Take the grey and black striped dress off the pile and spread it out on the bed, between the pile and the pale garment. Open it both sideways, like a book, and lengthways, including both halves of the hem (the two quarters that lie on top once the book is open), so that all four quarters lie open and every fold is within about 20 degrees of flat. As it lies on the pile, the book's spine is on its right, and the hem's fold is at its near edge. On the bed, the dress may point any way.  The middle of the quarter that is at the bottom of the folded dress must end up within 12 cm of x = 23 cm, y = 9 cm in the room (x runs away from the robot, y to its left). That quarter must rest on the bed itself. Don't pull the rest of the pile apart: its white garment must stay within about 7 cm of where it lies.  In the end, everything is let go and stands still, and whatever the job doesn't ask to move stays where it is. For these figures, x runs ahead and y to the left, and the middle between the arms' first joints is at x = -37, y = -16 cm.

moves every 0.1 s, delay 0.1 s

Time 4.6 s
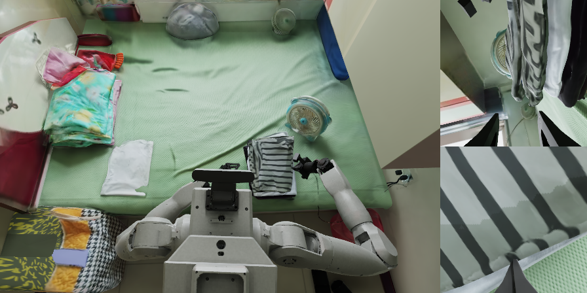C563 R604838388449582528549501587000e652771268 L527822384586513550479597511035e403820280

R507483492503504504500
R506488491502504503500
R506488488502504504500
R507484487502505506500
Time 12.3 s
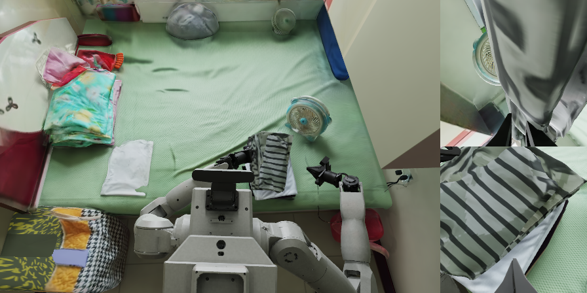C563 R610804375433548556570517569000e632789237 L548803396570547554435573520012e427821313

R485492495498502514500 L507457496504499517490
R480497499496501513500 L509459496503499517490
R475500502495499513500 L510460495503499516490
R466503505494498513500 L513462495504499515490
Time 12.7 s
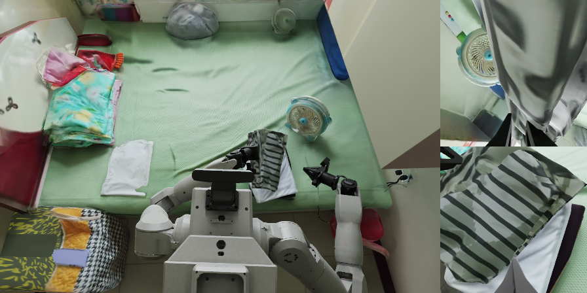C563 R604802373426536556567533566000e626795237 L548791395552563558417552518012e437817326

R465503507494498512500 L516464495504500514490
R474500506496498508500e499504508 L517472496502501508490
R474499505496498507500e502502507 L518474496502501508490
R469500504495498507500 L519476494502501511490e518468541
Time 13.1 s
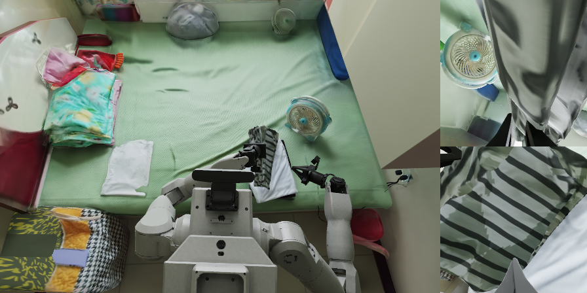C563 R591803375420528552559549564000e623800240 L550783394534572561406532516012e449811337

R474500503496499506500 L515478497502501508490e502461549
R475497503498499505500e500502504 L518478499502501510490e474404594
R475496503497500505500e504498504 L518478501503500516490e474360611
R469498501496499504500 L521478501503499522490e488324616
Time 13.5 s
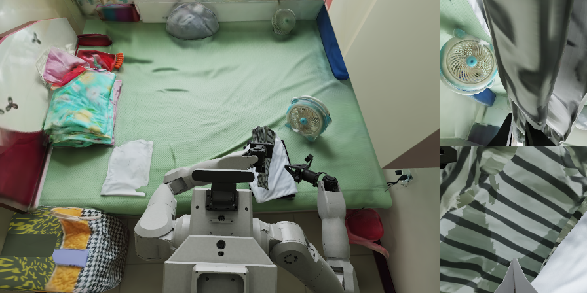C563 R582803377418525551555557561000e622801242 L554780392526575561403521515011e451801349

R467496500497499504500 L524476502504497528490e507294614
R467494503498500504500e498504505 L522475503504495532490e520275606
R467492504499501504500e503500506 L518474506504493536490e533259595
R469489505500502500500 L506472517503490538490e532253583
